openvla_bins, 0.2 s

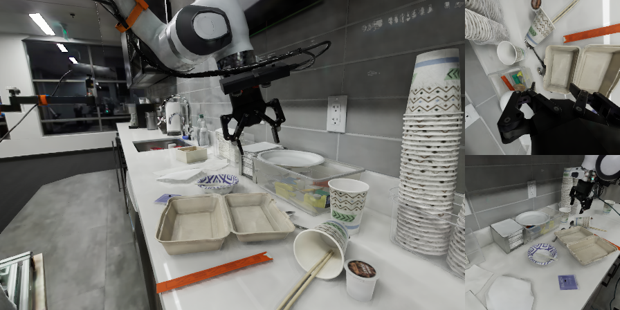R 67 -15 568, 29 93 24, -94 32 -9, 88. Camera 314, -3 -97 -22

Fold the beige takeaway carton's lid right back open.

128 128 128 128 128 128 254
